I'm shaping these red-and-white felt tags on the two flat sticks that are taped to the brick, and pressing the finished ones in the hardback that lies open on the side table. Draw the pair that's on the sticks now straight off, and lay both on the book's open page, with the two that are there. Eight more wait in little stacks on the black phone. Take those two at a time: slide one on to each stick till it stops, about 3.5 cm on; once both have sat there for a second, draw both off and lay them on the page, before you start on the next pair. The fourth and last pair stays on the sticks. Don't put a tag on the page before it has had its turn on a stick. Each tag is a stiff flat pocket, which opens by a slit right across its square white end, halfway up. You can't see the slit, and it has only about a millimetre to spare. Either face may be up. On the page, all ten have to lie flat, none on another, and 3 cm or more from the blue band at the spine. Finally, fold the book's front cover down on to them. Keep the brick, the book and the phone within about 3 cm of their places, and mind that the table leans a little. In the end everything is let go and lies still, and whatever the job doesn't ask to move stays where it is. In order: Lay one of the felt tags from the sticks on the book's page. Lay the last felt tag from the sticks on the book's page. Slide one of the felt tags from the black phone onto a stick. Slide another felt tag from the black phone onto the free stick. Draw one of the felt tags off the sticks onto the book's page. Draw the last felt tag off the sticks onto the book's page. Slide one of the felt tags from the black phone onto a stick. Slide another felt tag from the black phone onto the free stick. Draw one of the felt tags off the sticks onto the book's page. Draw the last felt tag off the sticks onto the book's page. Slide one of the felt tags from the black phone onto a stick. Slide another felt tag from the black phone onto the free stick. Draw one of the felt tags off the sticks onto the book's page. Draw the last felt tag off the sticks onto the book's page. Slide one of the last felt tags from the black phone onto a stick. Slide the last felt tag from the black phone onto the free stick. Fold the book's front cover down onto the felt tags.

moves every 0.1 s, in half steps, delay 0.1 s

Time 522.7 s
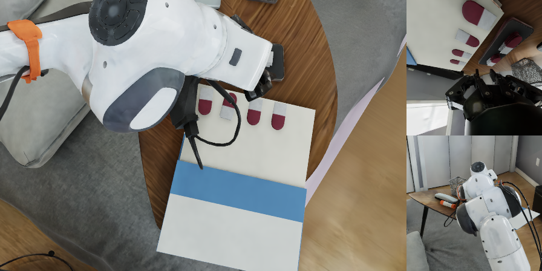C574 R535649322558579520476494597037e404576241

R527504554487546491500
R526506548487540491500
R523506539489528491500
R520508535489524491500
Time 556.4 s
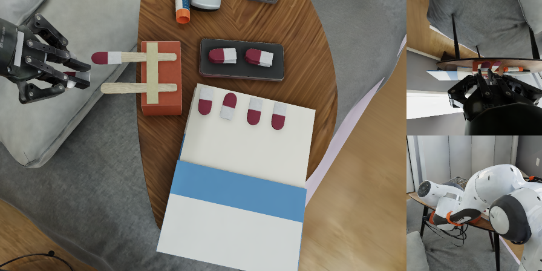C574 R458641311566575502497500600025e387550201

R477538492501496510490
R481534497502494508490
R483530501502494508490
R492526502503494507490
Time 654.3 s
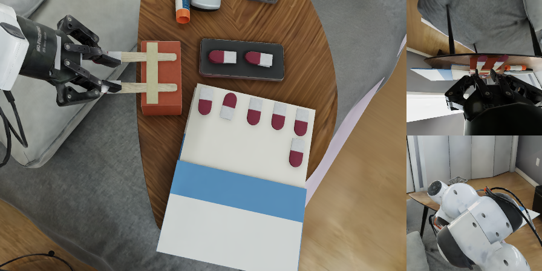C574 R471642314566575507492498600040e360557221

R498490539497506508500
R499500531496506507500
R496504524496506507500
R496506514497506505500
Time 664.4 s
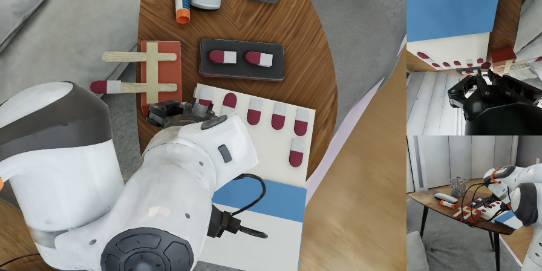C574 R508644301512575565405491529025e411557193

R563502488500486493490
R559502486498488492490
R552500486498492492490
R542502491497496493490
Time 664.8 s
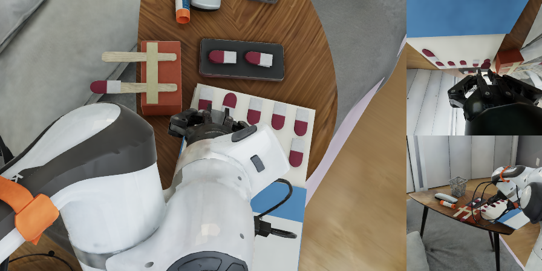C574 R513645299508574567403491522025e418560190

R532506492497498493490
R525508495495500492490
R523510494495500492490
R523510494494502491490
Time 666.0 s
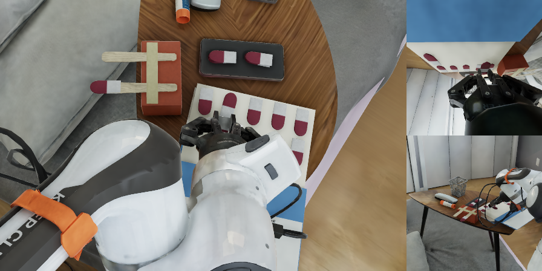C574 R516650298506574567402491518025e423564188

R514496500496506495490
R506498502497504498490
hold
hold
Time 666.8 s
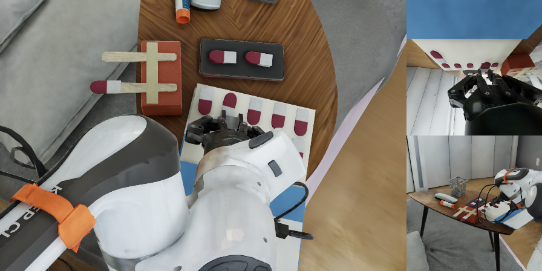C574 R518649298509574566402494520025e423564189

R497500498
R497500498
R497500498
R497502498
R497502498
R497502498
R494516498
R494526498
R494530498
R497532501
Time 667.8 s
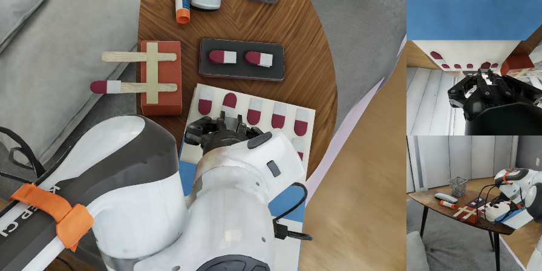C574 R517650298509575566402494520025e423563189

R502530501
R504530505
R504530505
R506524506
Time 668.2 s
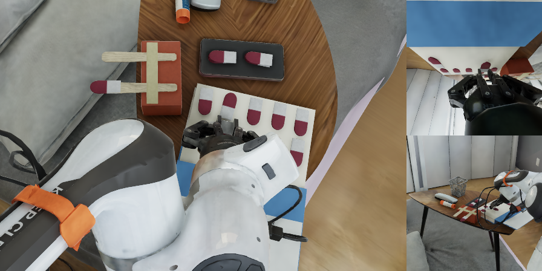C574 R517653297508576565402493520025e424564189

R506522506
R506522509
R506518509
R506514509
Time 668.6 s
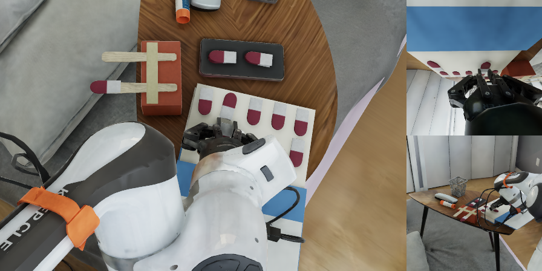C574 R516656297508576565402493520025e425565188

R506512509
R506510509
R505508508
R503506507
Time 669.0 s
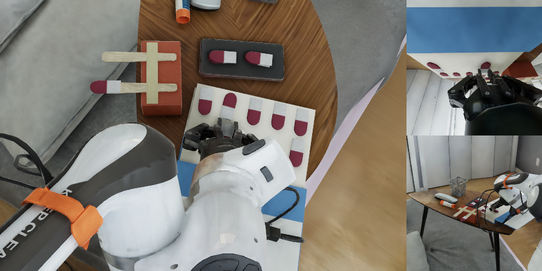C574 R517657297509575565402494521025e426565188

R501502503
hold
hold
hold
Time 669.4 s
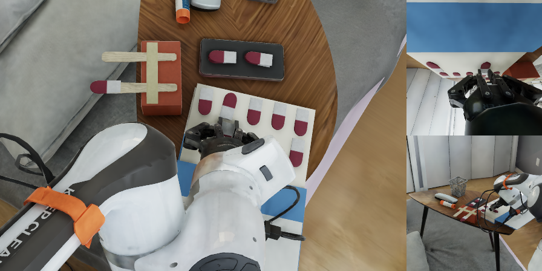C574 R517657298509575566402495520025e426566188

hold
R499502502502498501514
R499502502502498501507
R499502502502498501507
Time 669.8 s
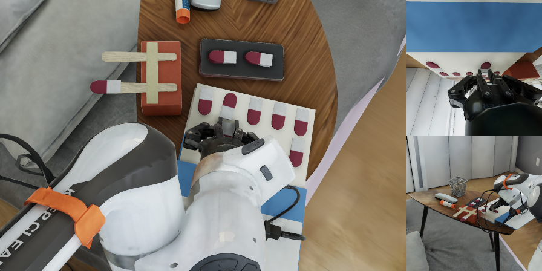C574 R517657298509575566402495520028e426566188

hold
hold
hold
hold
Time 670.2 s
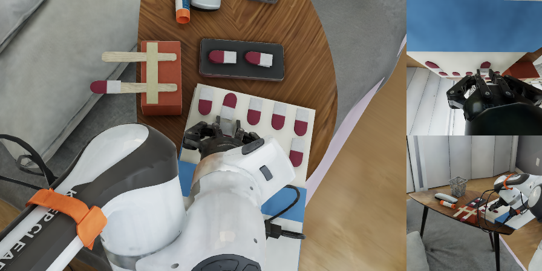C574 R517657298509574567402494520031e426566188

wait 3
R502478497499514502500
R502456497497526501500
R502432497497542501500
R497410498494554498500
R475408502492560497510
R456412502491562496510
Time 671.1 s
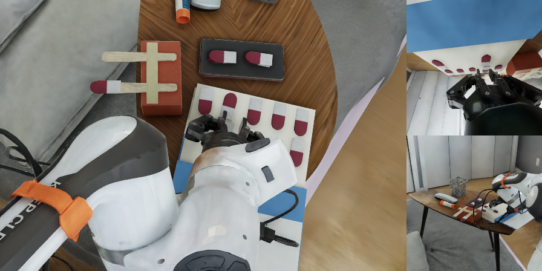C574 R519650300519574565408491538034e421563191

R435432501489564495507
R423450497490566493500
R419464492490564493500
R434468488494550491500
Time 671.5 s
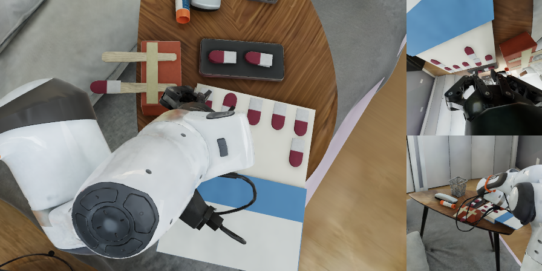C574 R511645304532577555419492559042e410557197

R431468488497550493500
R430464490500556493500
R420464498500562493500
R405462507503568492500e410476499
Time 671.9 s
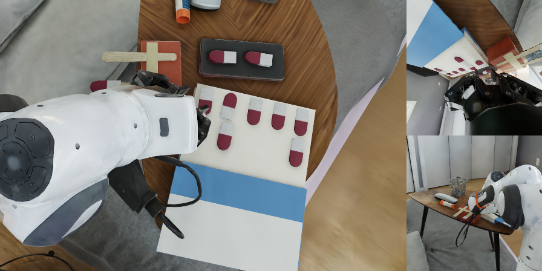C574 R502646305543579544433496574042e401554201

R392462511503574492500e406478498
R384460510500578493500e403478501
R387454508501580491500e406480501
R411448504502568489500e419484500
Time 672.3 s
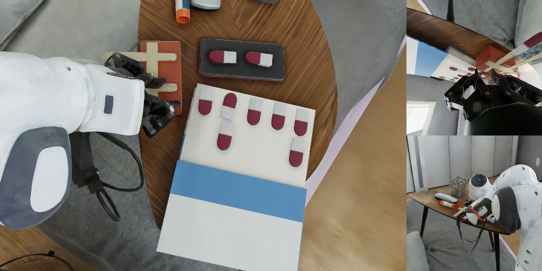C574 R490648308550581530452497587042e395552202

R429444506503558488500
R450446503505546489500
R466456504505538489500
R473464504505532492500
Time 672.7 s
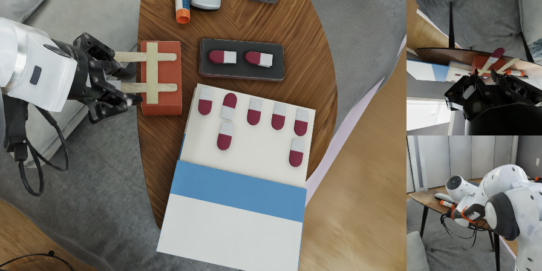C574 R478645309558580515476500597042e388551203

R478468505504526493500
R486468507504520493500
R487470508504516493500
R486470510504516493500
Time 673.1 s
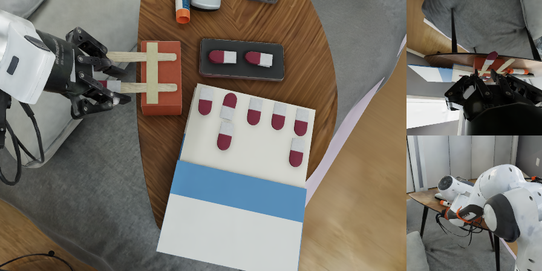C574 R474644309560580508486500599042e387551204

R483474511504516493500
R480474513503518495500
R484474513503516495500
R488474514505512496500
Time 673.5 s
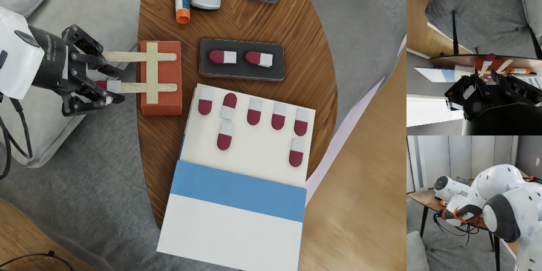C574 R472644309561579504491501600042e386551204

R494476513506508494500
R499478509506506494500
R499478509505506496500
R497478508505506496500
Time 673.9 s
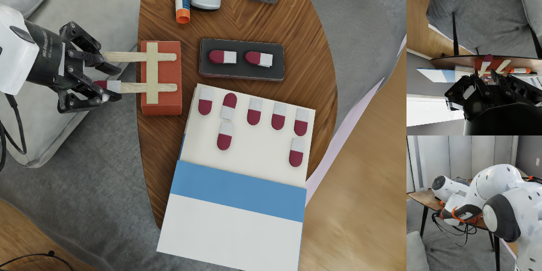C574 R471643310561579504493501600042e387551205

R497478508503506495500
R497484505
R497490501
R499496497
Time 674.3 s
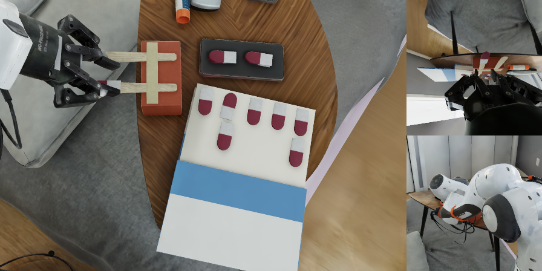C574 R471641311562578503496499600042e386551205

R501498496
R501500496
R502498497
R502500497
R501500496
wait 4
R499512497
R499522497
R498530499
R497536501
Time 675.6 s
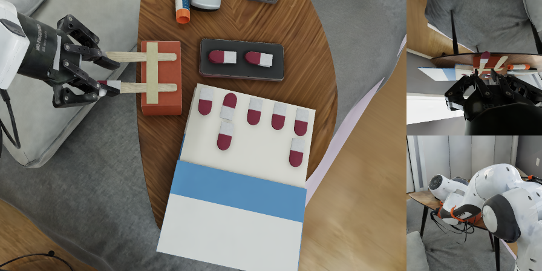C574 R471641310564577503496500600042e386551205

R497536505
R497536508
R496534509
R495532511
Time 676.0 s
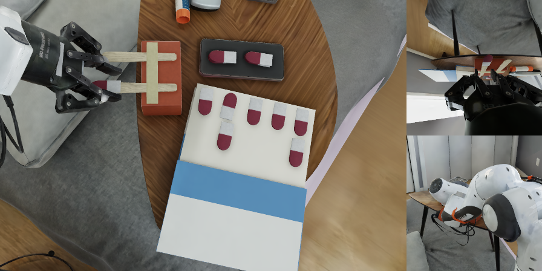C574 R471644309564577502497500600042e387551205

R494530513
R492526512
R492522512
R491518513505496503500
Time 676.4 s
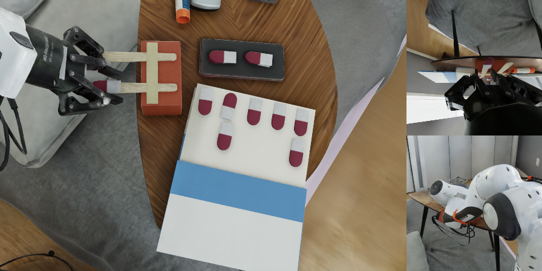C574 R472646309564577501497501600042e389552206

R491514513505496503500
R491514513505496503500
R495512511
R497510508
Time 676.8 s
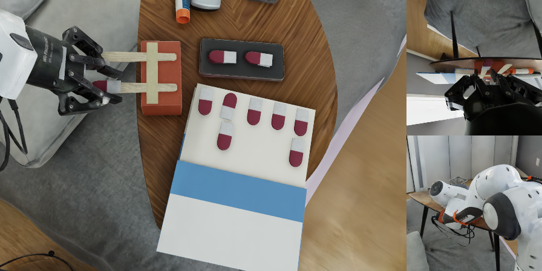C574 R471647310563577503496499600042e389552206

R499506504
hold
hold
hold
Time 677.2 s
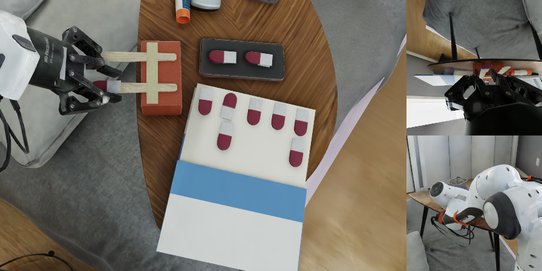C574 R470649311563578504495499600042e390552206

hold
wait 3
R500498500498500499460
R500498500498500499460
R500498500498500499462
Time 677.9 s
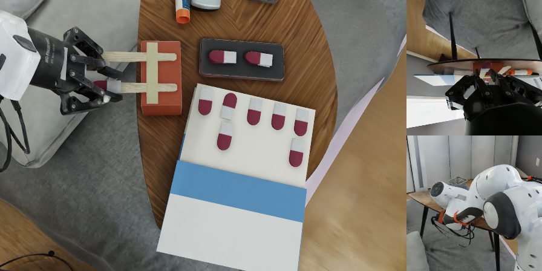C574 R471649311563578504495499600033e390552206

R500498500500502500472
R501498498500502500475
R501498498500502500475
R501498498499502502475
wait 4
R488498500
R477498499
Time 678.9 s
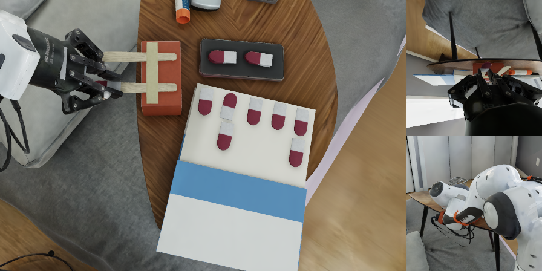C574 R471649311563578504496499600025e390552206

R465498499
R456496498
R451496494
R445496493
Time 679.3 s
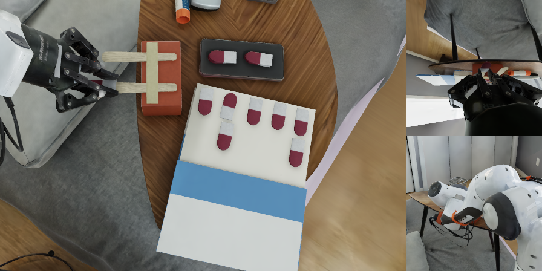C574 R468648311563578503496499600025e389552206

R442496493
R439494494501498498490
R449474493501488498490
R459456493503478499490
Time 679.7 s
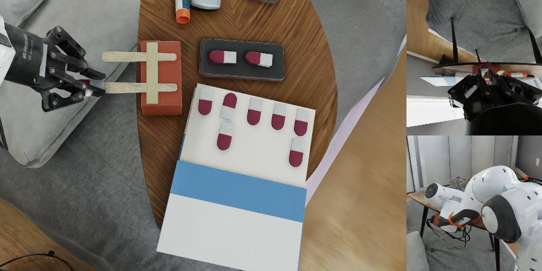C574 R462648312562578503495499600025e384551205

R493448486503464499490
R524448478504454498490
R558468466502450497490
R578490460502448497490
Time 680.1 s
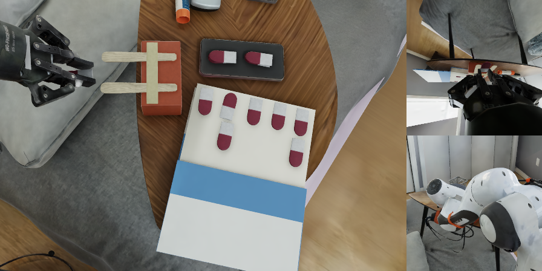C574 R463639312561578516477498597025e378550201

R567506467501458498490
R566516472502458501490
R566516479503456502490
R556514487503460502490
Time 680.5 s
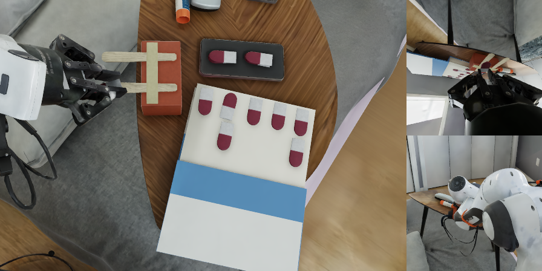C574 R474639307558577526460498592025e379549199

R568514487504458501490
R571514489504456501490
R565512492506458499490
R573510490505458496490
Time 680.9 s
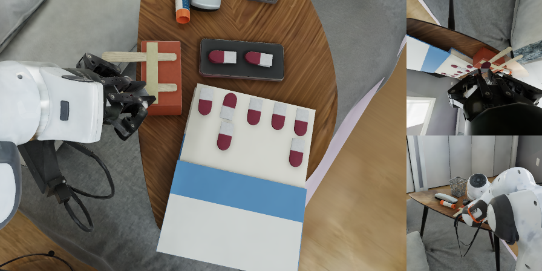C574 R485640304550578537444496583025e384550199

R582508492506456494490
R584504493504460493490
R598500492505458492490e566516512
R612498490505456492490e584520507
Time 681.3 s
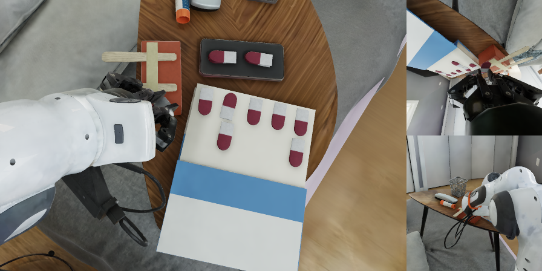C574 R493642302541578547430494572025e390551200

R616500487504456493490e592524498
R624498486506456494490e606528488
R627496485508458495490
R622496489509460497490
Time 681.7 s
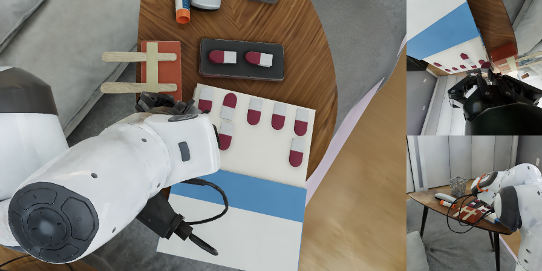C574 R508643298530578555416495553025e401554200

R617498493509462497490
R615498496509464497490
R613498495509466497490
R593496496507472497490
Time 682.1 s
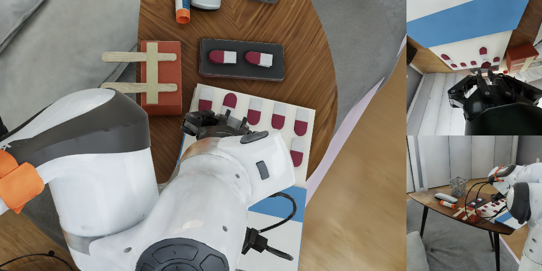C574 R521643296520577561408493539025e413558198

R585504494503476495490
R578510494503480495490
R571512494502482494490e572552481
R565510492502484494490e565550481
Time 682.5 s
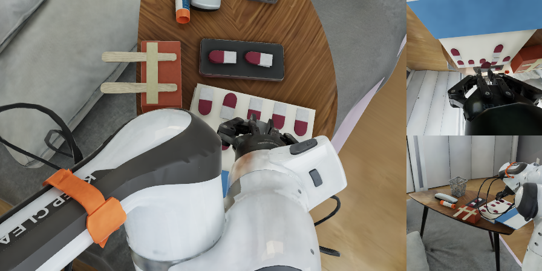C574 R530645295513575564404492528025e423564196

R555506493503486495490
R542506494503490495490
R531506496503494495490
R524508496501496496490
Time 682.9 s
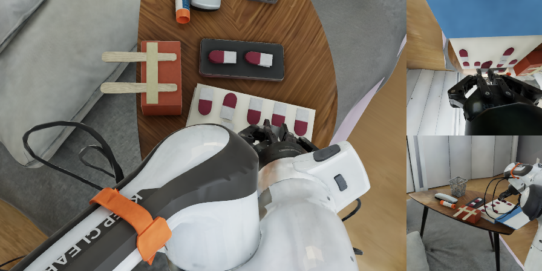C574 R536648294509575565403492523025e430569194

R520508499501496496490
R519508496501496496490
R519508496502496494490
R519504496500496493490
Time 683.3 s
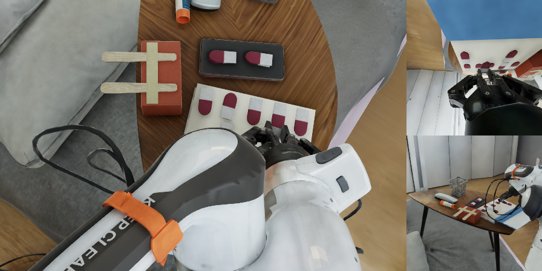C574 R537650294508575566403491522025e432571194

R518500495500498493490
R518494495500498493490
R517490497500498493490
R517490497500498493490
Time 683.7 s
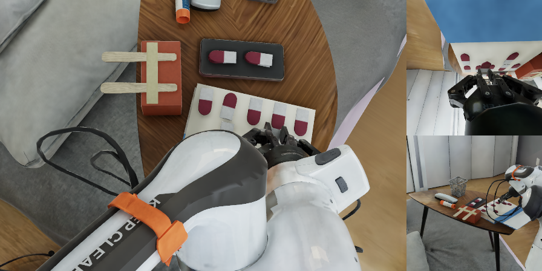C574 R537652294507575566403491521025e433572194

R518490495500500493490
R515492495
R512496496
R510500499
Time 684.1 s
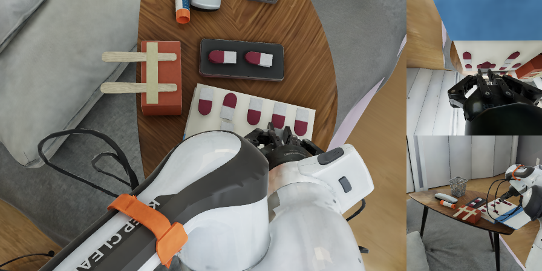C574 R538651293508575566402494520025e433572194

R506502502
R502502504
hold
hold
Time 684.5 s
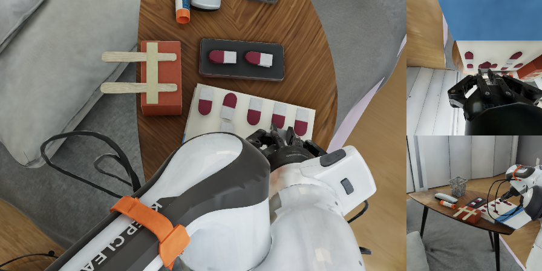C574 R539651294510574566402495520025e433572193

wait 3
R498512499499498502490
R497522501
R497528501
R496530502500496500490
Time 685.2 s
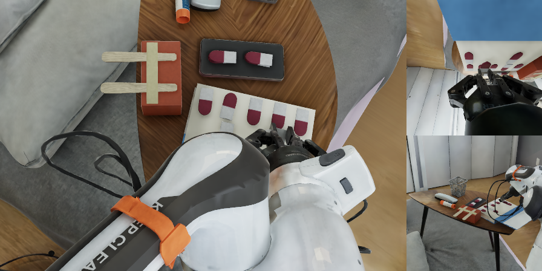C574 R539652294509575566402494520025e434573193

R496528502
R496526502
R496524502500498500490
R496518502
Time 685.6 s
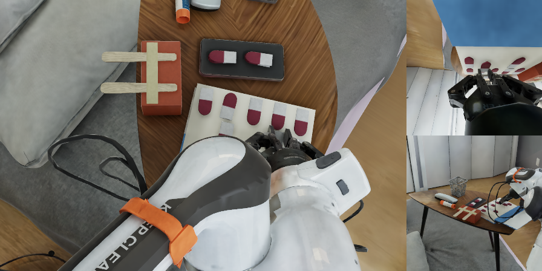C574 R539655294508574566402494519025e435574193

R496516502
R496516502
R496512502
R496510502
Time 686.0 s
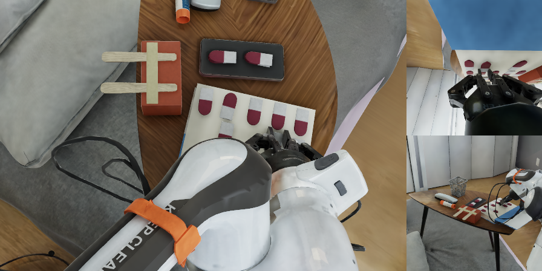C574 R539657294508574566402494518025e436575193

R494508501
R494506501
R494504501
R496504499
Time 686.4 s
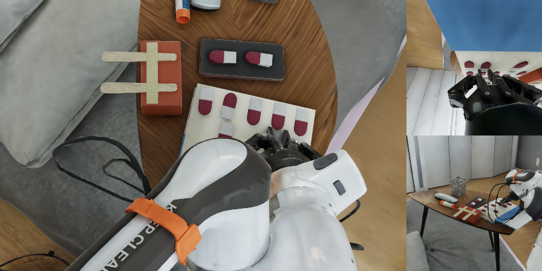C574 R539658294508574567402494518025e436576193

R496504499
R497504498
R495504497
R495504497
R495504497
R495504497
R495504497
R495504497499500502514
R495504497499500502507
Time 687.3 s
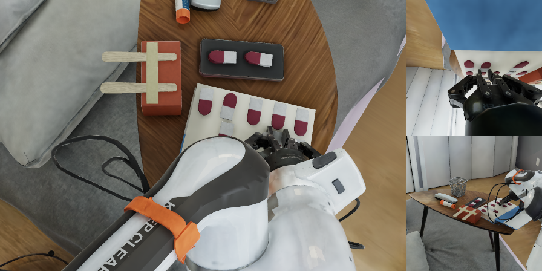C574 R539658294508574566402495518025e436575193

R495504497499498502507
R500500500500500500500
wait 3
R502478501500502500506
R502456501500502500506
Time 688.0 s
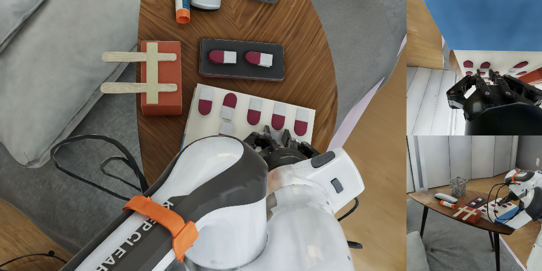C574 R539658295508574566402495518032e436575194

R503446509500518500500
R505436518499534502500
R504444527497548501500
R499458531496554502500
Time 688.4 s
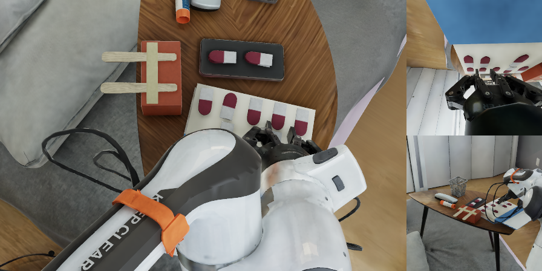C574 R540654296514574566404495526038e434573195

R496470531496556502500
R499478528496558502500e461474541
R502480523494558501500e467480540
R505482522496558502500
